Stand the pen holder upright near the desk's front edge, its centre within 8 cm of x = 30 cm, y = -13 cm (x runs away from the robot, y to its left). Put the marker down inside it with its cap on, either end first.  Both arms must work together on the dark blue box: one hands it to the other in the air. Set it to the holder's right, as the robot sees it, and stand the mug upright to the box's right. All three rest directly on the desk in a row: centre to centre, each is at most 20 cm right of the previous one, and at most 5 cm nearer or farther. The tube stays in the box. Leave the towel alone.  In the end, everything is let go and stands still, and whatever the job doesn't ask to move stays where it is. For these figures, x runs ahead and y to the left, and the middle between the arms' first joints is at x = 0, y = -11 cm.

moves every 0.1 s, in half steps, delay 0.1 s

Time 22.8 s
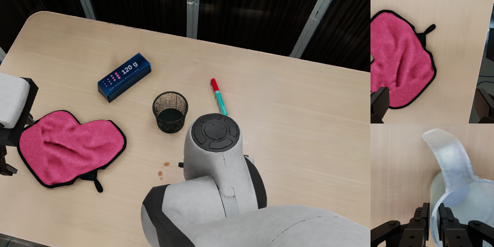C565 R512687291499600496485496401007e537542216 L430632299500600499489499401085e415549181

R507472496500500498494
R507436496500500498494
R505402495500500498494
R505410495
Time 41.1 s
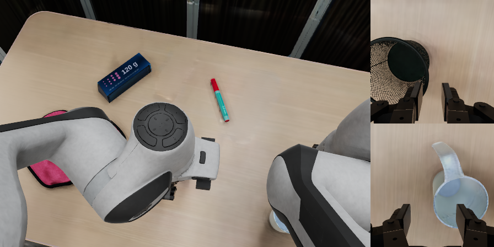C565 R566667288499600496485496401047e543540194 L497674299501600509488509401025e432542226

L519550520496500501517
L514572517496500501509
L514586519
L515578523
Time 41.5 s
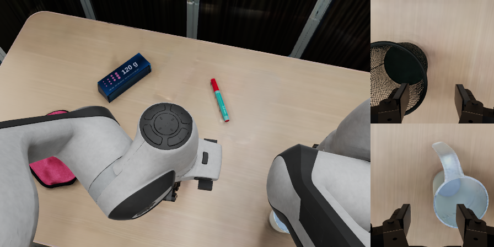C565 R566667288499600496485496401047e543540193 L497679299500600508487507401047e434542230

L516566525
L516546525
L516528527
L516518527503498497460
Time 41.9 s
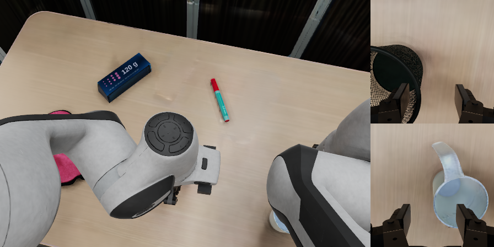C565 R566667288499600496485496401047e543540193 L497686298499600506486506401047e436544237

L516514525505498497460
L515514523503498497460
L513516524503498497466
L512516518502498498475
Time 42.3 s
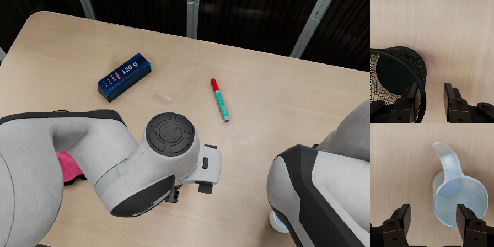C565 R566667288499600496485496401047e543540193 L498686300500600507486507401021e437545238

L509514512502498498484
L506494507500500498493
L502478498498500500495
L499442496498500500495
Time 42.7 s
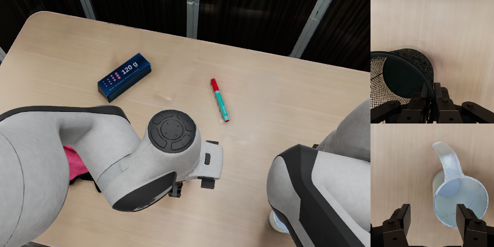C565 R566667288499600496485496401047e543540193 L499687302501600509487509401005e437545240

L497408495498500500495
L494412493
L491428488
L488452482
